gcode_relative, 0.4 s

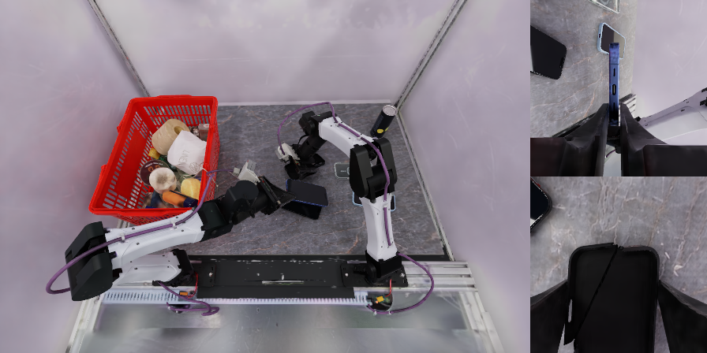R 381 -77 37, -24 53 -81, 91 42 1, 78. L 196 -33 195, 61 -70 -38, 4 -45 89, 8. Camera -109 17 851, 49 3 -87, 1 -100 -3

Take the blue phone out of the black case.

T1 G91 G1 X-1.1 Y-0.8 Z-9.4 A-0.2 B0.0 C0.0 S65.2
T2 G91 G1 X0.0 Y0.0 Z0.0 A0.0 B0.0 C0.0 S0.0
